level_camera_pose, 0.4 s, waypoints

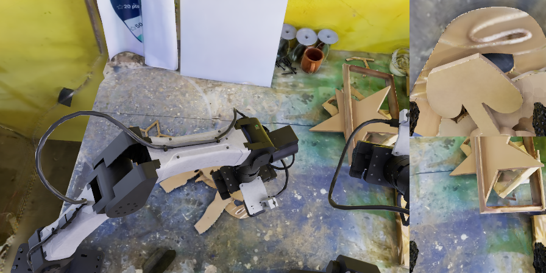R 340 590 272, 13 78 62, 98 1 -21, 93. L 93 798 294, 1 100 2, -92 2 -38, 93. Camera 834, 0 88 48, 100 0 0
R585647318513578562598501479093 L523699324501600502408502462093

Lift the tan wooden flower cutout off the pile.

R585647318513578562598501479094 L523704323500600500407499463094
